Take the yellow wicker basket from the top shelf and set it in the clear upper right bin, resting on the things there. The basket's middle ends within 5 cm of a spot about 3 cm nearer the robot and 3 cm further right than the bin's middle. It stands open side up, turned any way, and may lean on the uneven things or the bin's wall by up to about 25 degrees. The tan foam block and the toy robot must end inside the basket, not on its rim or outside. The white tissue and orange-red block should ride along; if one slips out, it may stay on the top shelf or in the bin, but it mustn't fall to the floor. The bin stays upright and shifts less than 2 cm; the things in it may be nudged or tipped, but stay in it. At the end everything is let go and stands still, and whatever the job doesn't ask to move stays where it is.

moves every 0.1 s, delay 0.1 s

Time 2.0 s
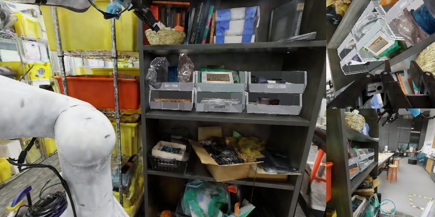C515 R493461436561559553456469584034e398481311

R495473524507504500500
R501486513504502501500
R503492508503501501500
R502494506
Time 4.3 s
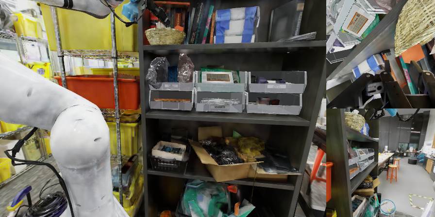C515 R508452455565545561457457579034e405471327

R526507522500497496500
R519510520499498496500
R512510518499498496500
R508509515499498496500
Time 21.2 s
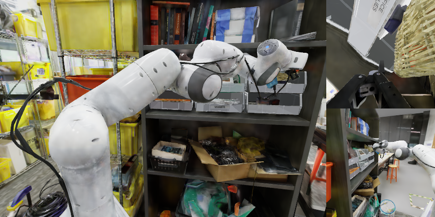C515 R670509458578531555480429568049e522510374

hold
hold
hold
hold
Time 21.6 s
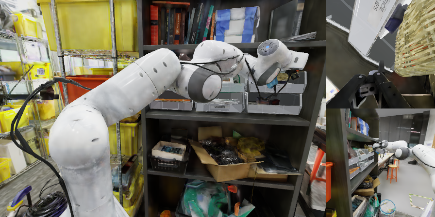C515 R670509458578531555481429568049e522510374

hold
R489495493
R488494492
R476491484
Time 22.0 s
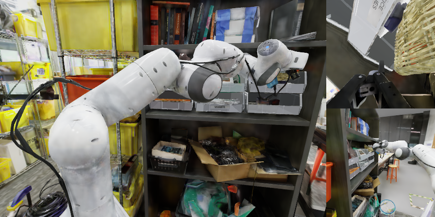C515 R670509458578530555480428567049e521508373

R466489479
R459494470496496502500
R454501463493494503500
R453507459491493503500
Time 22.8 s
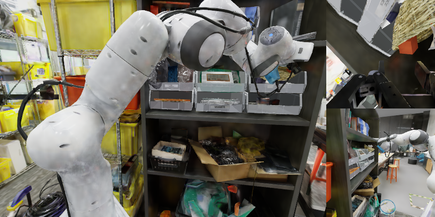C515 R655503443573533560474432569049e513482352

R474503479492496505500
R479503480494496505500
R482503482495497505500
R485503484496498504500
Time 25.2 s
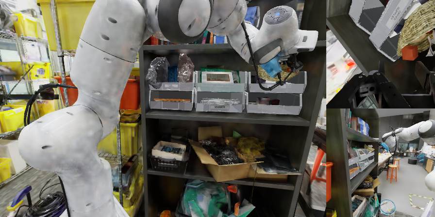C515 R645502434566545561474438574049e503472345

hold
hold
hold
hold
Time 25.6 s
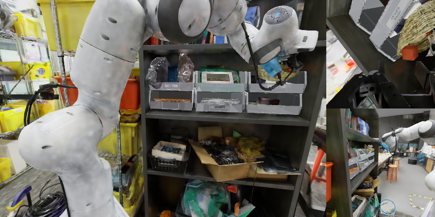C515 R645502434566545561474438574049e503472345

hold
hold
hold
hold
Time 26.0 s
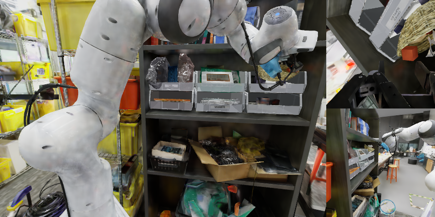C515 R645502435566545561474438574049e503472345

hold
hold
hold
hold
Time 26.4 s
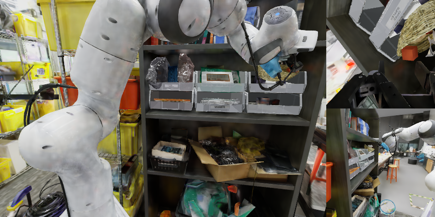C515 R645502435566545561474438574049e503472345

done
